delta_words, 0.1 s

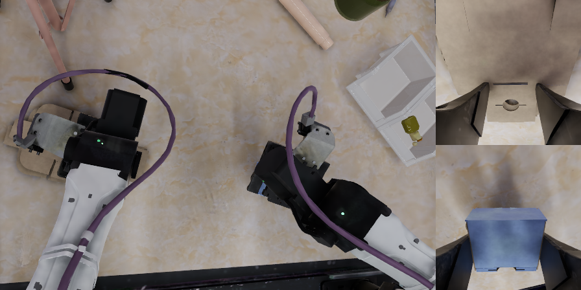R 271 646 -33, 14 93 33, 95 -3 -33, 72. L -48 683 13, -28 96 8, 30 0 95, 59. Camera 703, 24 97 6, 97 -24 0

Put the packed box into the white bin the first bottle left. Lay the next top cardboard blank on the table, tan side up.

R right 29 up 32 away 23 ccw 7 tipleft 1 close 11 L left 1 down 1 near 2 tipaway 0 close 9
